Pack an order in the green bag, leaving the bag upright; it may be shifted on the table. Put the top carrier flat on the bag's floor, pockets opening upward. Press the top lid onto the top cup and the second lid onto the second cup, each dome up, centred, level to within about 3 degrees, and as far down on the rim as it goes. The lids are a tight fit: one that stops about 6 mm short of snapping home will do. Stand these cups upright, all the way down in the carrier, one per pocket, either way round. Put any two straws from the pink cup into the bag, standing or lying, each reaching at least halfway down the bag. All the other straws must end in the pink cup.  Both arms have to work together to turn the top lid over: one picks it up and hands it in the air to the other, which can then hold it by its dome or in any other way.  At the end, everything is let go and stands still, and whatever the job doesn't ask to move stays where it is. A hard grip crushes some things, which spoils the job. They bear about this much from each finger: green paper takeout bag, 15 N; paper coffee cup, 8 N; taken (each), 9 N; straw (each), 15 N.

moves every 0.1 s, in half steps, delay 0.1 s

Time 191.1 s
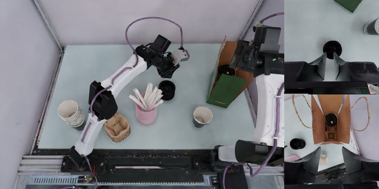C560 R595649374524568569594501467060 L528693396563575518525502403025

L467526520497504504500
L470530519498504502500
L479526514498504502500
L482530511496506501500
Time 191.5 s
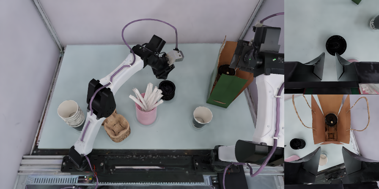C560 R595649374524568569594501467060 L523698398561578516524500403030

L485522513
L487518512
L488518510498504498500
L494508509
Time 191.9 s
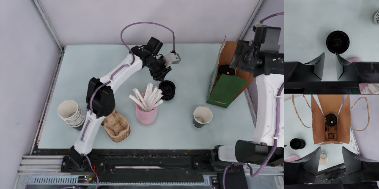C560 R595649374524568569594501467060 L519704399559580513524498403030

L498502512503502496500
L498506512
L496508511
L498506512
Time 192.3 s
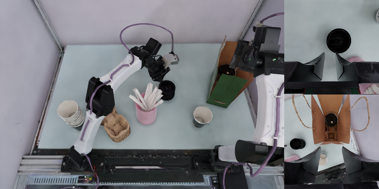C560 R595649374524568569594501467060 L518705400559580512524497403030

L498502510
L502492511503502495500
L504490509503502495500
L504490509503502495500
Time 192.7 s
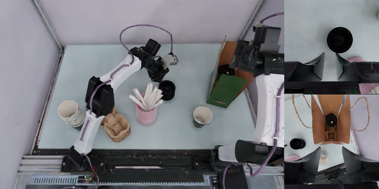C560 R595649374524568569594501467060 L517707400558581512524497403030

L504490509503502496500
L504490509
L503490507
L503490505
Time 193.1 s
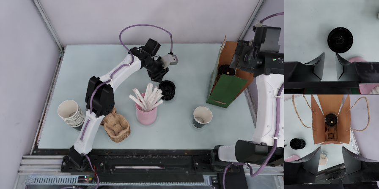C560 R595649374524568569594501467060 L517707400559580512523497403030

L504490503
L502490502
L502492500
hold
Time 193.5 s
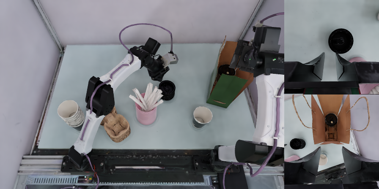C560 R595649374524568569594501467060 L518706401560579512523498403030

L498502498
L498502498
hold
L498502498
L498502498
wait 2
L517516505
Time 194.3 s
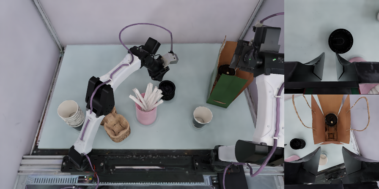C560 R595649374524568569594501467060 L518706401560579512523498403030

L535528511
L548540514
L549546508
L545538501
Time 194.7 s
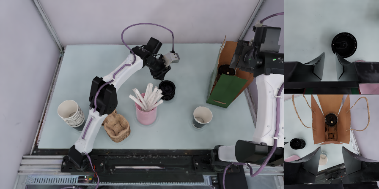C560 R595649374524568569594501467060 L521709405560579513523498403030

L532528494
L518522493
L507520493
L505518497
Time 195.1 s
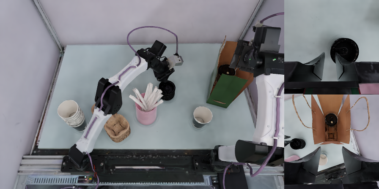C560 R595649374524568569594501467060 L525714405560579511522497402030

L505518497
L508510500
L506516499
L506512499
